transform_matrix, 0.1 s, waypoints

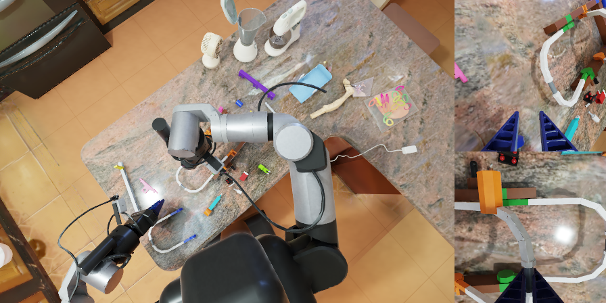R 364 -43 123, -20 -1 -98, -43 90 8, 8. L 295 149 101, 43 -61 -66, -14 -77 62, 22. Camera 223 -84 960, 15 -7 -99, -43 -90 0
right matrix: -0.882 -0.429 -0.197 0.364 -0.436 0.900 -0.008 -0.043 0.181 0.079 -0.980 0.123; gripper: 0.008
left matrix: 0.891 -0.137 0.433 0.295 0.179 -0.771 -0.611 0.149 0.418 0.622 -0.662 0.101; gripper: 0.022

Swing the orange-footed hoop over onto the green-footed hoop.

right matrix: -0.883 -0.428 -0.193 0.360 -0.436 0.900 0.000 -0.037 0.173 0.084 -0.981 0.113; gripper: 0.000
left matrix: 0.898 -0.109 0.427 0.291 0.191 -0.776 -0.601 0.151 0.397 0.621 -0.676 0.100
